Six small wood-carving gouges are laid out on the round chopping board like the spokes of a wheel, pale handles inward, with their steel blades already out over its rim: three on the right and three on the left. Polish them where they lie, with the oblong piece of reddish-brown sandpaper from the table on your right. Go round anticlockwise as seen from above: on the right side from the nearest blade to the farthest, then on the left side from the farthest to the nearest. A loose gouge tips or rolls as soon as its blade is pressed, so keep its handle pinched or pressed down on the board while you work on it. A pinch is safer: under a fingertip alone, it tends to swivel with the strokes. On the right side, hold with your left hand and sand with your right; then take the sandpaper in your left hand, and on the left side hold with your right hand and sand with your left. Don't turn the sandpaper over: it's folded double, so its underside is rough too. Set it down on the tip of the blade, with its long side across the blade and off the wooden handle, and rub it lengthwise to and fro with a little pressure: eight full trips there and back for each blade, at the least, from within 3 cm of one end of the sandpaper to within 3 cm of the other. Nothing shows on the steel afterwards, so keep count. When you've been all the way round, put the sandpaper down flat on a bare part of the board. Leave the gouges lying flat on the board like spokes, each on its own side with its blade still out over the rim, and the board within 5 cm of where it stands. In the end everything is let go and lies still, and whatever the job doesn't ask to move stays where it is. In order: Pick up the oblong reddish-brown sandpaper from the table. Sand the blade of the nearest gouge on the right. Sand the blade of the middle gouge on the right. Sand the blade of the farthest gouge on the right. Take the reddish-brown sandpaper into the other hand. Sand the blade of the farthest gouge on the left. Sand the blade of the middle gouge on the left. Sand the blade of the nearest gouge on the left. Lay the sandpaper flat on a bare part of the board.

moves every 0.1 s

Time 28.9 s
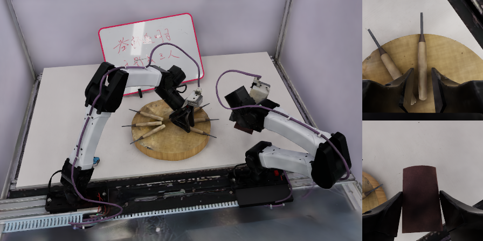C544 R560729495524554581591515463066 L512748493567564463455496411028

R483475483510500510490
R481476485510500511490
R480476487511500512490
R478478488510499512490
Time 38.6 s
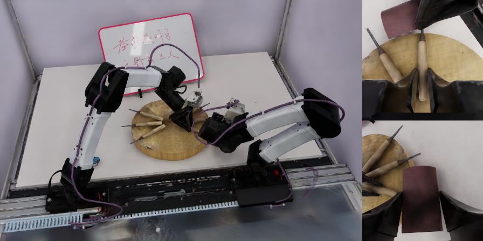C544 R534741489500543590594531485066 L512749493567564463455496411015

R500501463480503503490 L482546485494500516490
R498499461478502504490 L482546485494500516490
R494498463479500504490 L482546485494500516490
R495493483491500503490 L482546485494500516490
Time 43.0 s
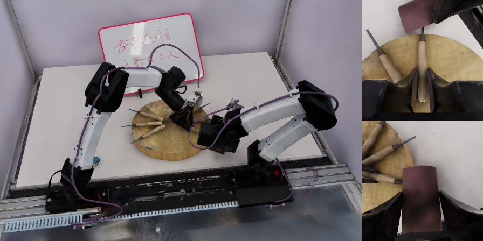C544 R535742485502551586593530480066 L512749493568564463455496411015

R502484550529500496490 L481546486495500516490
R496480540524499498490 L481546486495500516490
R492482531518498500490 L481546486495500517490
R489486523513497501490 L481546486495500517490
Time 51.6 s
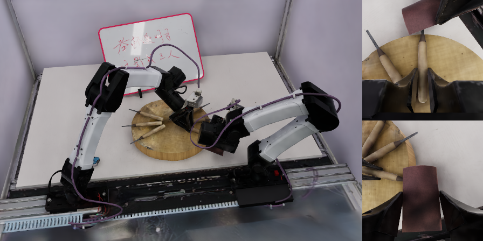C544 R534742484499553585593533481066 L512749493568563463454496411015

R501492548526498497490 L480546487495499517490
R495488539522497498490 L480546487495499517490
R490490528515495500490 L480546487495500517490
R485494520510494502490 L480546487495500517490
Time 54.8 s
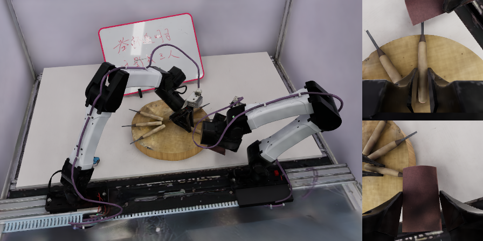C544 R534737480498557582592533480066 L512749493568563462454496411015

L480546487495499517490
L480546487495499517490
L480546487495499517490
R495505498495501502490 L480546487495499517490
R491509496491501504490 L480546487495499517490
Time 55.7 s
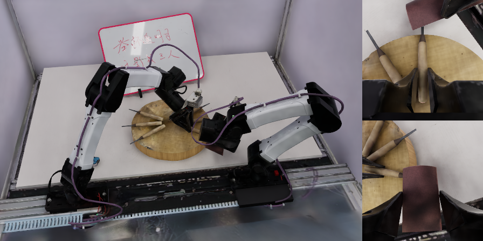C544 R533739481497560580590536476066 L512749493568563462454496411015

R496507494495499501490 L480546487495499517490
R497505501500500500490 L480546487495499517490
R499504517508500499490 L480546487495499517490
R500503530516498497490 L480546487495499517490
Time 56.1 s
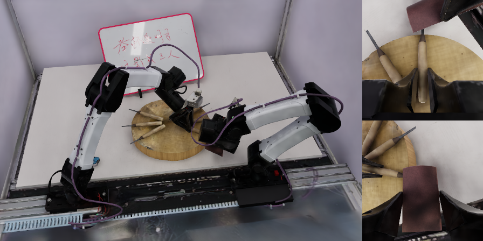C544 R533741482499559581591535477066 L512749493568563462454496411015

R503498542522499495490 L480546487495499517490
R500490547526498496490 L480546487495499517490
R494487537521497498490 L480546487495499517490
R488488527515495501490 L480546487495499517490
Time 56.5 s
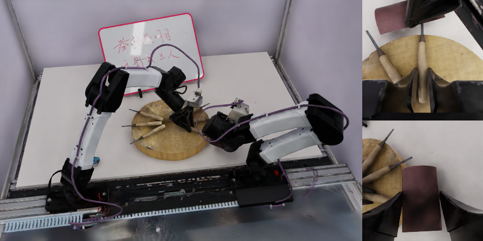C544 R538742493503541591593533482066 L512749493568563462455496411015

R483491519509493503490 L480546487495500517490
R484500499497494505490 L480546487495500517490
R485509480486494506490 L480546487495500517490
R484510475484494506490 L480546487495499517490
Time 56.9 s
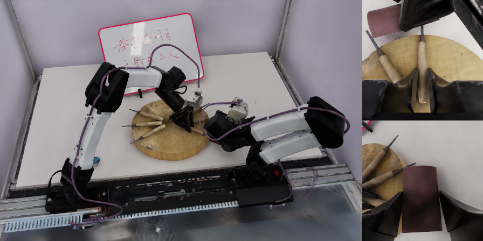C544 R537742495502539592593533484066 L512749493568563462454496411015

R487508464479497507490 L480546487495499517490
R493508455474501506490 L480546487495499517490
R496508459476502505490 L480546487495500517490
R495503457475503506490 L480546487495500517490
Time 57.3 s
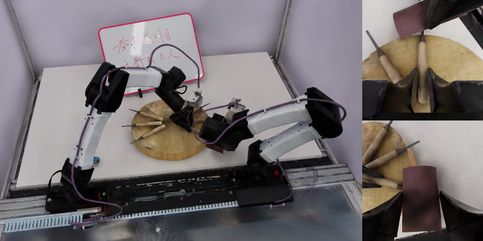C544 R534742486498552585592534481066 L512749493568563462454496411015

R493500456474503507490 L480546487495499517490
R491500460476501506490 L480546487495499517490
R494498480488501504490 L480546487495499517490
R501499501500502501490 L480546487495499517490
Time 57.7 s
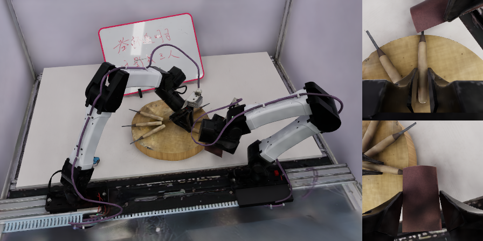C544 R532740480496562578590536476066 L512749493568563462454496411015

R502499519510501498490 L480546487495499517490
R502499533518500497490 L480546487495499517490
R505497544523500495490 L480546487495499517490
R502491548526498496490 L480546487495499517490
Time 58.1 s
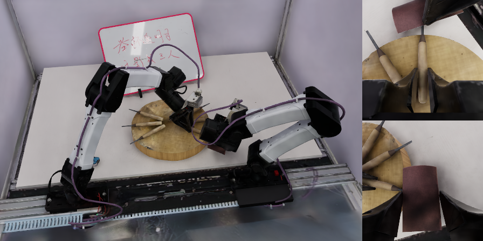C544 R537743488502550586592533479066 L512749493568563462454496411015

R495487538521497498490 L480546487495499517490
R488488527515494500490 L480546487495499517490
R482491519509493503490 L480546487495499517490
R483500498497494505490 L480546487495499517490
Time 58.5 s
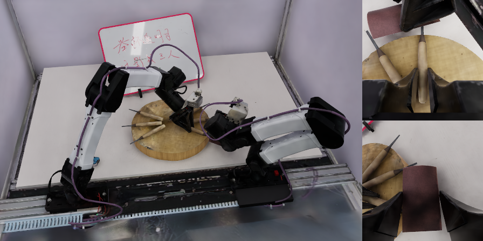C544 R537742496502537593593533484066 L512749493568563462454496411015

R485509480487495506490 L480546487495499517490
R484510475485494506490 L480546487495499517490
R488508465479498506490 L480546487495499517490
R494508456474502506490 L480546487495499517490
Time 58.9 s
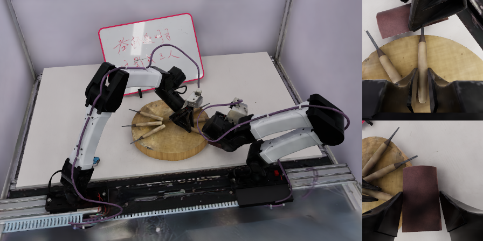C544 R535742491500544590592534483066 L512749493568563462454496411015

R496508459475502505490 L480546487495499517490
R495503457475502506490 L480546487495499517490
R493500456474502506490 L480546487495499517490
R491500460476500506490 L480546487495499517490
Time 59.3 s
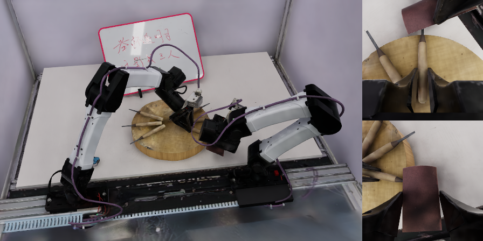C544 R533741482497559581591535478066 L513749493568563462454496411015

R493498480488501504490 L480546487495499517490
R501499502500503500490 L480546487495499517490
R503500519510501498490 L480546487495499517490
R503499533518500497490 L480546487495499517490
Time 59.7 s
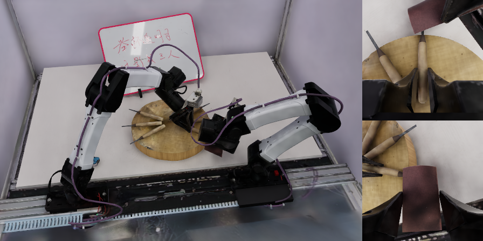C544 R533741482498559581591534477066 L513749493568563462454496411015

R505497543523500495490 L480546487495499517490
R501490548526498496490 L480546487495499517490
R495486538521497498490 L480546487495499517490
R488488528515495501490 L480546487495499517490
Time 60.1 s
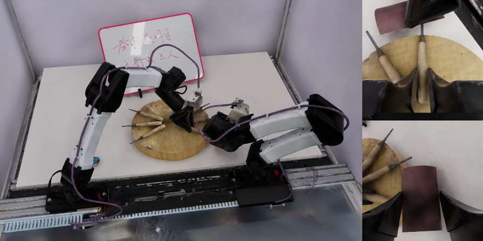C544 R538743494503541591593533482066 L513749493568563462454496411015

R483492519509493503490 L480546488495500517490
R483501498497494505490 L480546488495500517490
R485510479487494506490 L480546488495500517490
R484510475485494506490 L480546488495499517490
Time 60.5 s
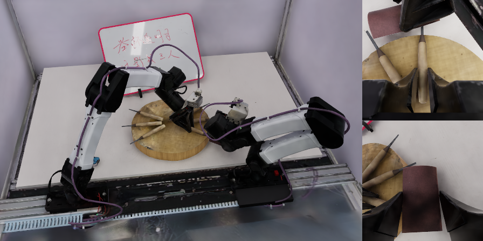C544 R537742495501539592593534484066 L513749493568563462454496411015

R488508464479498506490 L480546488495499517490
R494508456474502506490 L480546487495499517490
R496508459475502505490 L480546488495500517490
R495503458475503506490 L480546488495500517490
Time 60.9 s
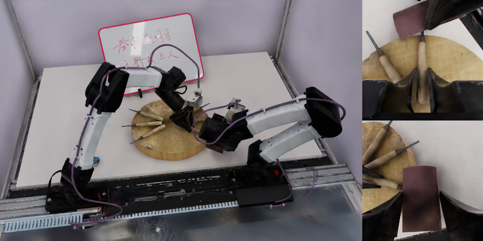C544 R534742486498552585592534481066 L513749493568563462454496411015

R494501457474502506490 L480546488495499517490
R490500459476500506490 L480546487495499517490
R491488469483502505490 L480546488495499517490
R496479479488505502490 L480546488495499517490
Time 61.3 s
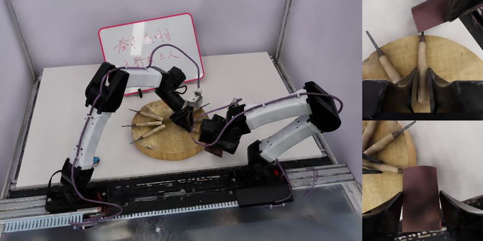C544 R532740479496563577590535476066 L513749493568563462454496411015

R500483489494504501490 L480546487495499517490
R504490497498503500490 L480546487495499517490
R509501501500501499490 L480546487495499517490
R508502503501500499490 L480546488495499517490
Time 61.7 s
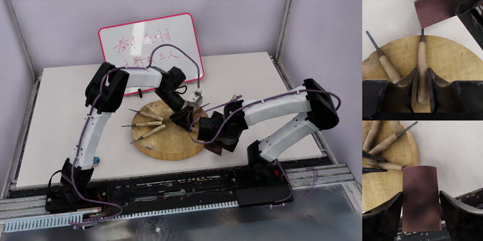C544 R532737478497564576590535474066 L513749493568563462454496411015

R507503503502500498490 L480546488495499517490
R505502505503499498490 L480546488495499517490
R504502506504499498490 L480546488495499517490
R504502506504499499490 L480546487495499517490
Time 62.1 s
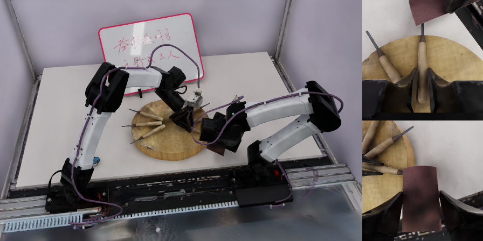C544 R534738479499562578591534475066 L513749493568563462454496411015

R502501506504499500490 L480546488495499517490
R500500504 L480546488495499517490
R499499502 L480546488495499517490
R498499501 L480546488495499517490
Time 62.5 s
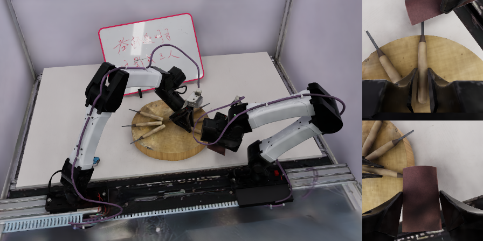C544 R534738480498560580591534476066 L513749493568563462454496411015

L480546487495499517490
L480546487495499517490
L480546488495499517490
L480546488495499517490
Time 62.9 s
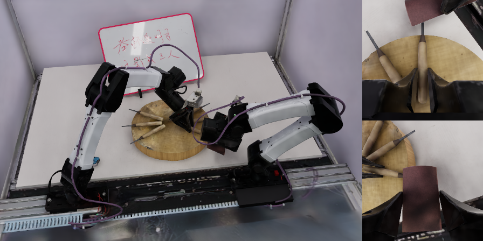C544 R534738480498560580591535477066 L513749493568563462454496411015

L480546488495499517490
L480545487495499517514
L480545487495499517506
L480544487495499517508
L481543490497499517500
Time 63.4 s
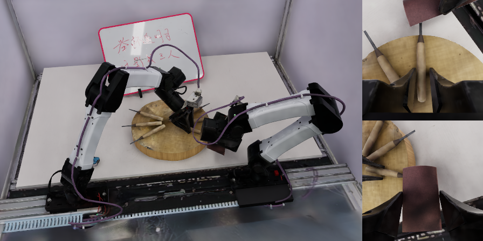C544 R534738480498560580591535477066 L512749492568563461454495411022

L487531494498500512506
L493520499499500506506
L500507504501500501505
L506495509503500496500
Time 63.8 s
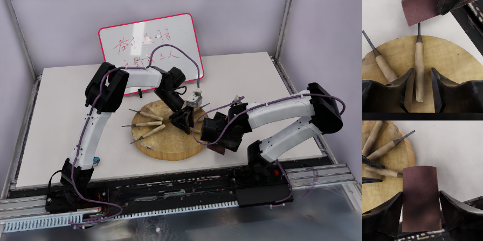C544 R534738480498560580591535477066 L512748491567563461454493411027

L506485510505499495500
L506474510507499494500
L506467511509500493500
L506459510510500491500
L506460510510500492500
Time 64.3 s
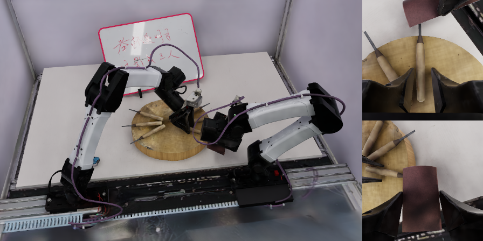C544 R534738480498560580591535477066 L512747492568562461454495411028

L506462510509499492500
L505468509508499493500
L505474509507500494500
L505476508506500494500
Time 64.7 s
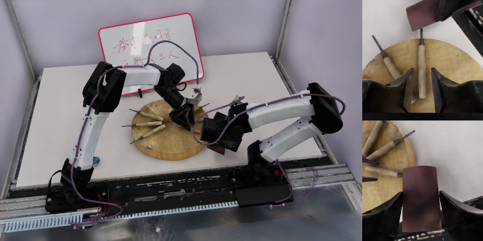C544 R534738480498560580591535477066 L513744492569562463454498411028

L504476508506500494500
L504477508506500495500
L504480508505500495500
L504487506504500497500
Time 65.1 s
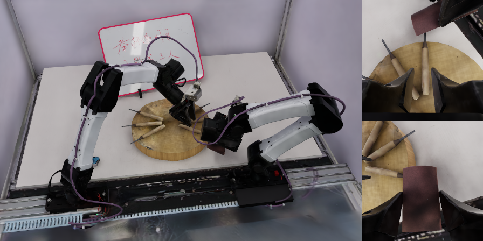C544 R534738480498560580591535477066 L514739494572561466454504411028

L502496504
L500502501
L499504501
L500504500
L500504500
L500503500
L500503500
L500503500
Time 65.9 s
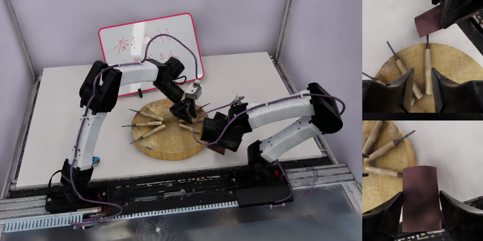C544 R534738480498560580591535477066 L514738494572560467454506411028

L500504500
L499503500
L499504499
L499504499
L499504499
L499504499
L499504499
L500504499
R498494498498498499490 L499504504498492503500
R495489495497496499490 L498505510496484506500
R494482502498492497490 L498504516496476507500
R493478508499487496490 L499501519496471506500
